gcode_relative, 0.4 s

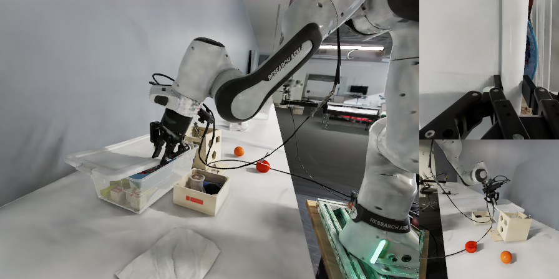R 623 107 124, 39 -7 -92, -89 21 -40, 28. Camera 347 609 362, 24 -93 -29, -96 -27 8

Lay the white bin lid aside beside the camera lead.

G91 G1 X-26.8 Y16.5 Z33.5 A0.0 B-0.1 C0.4 S0.0
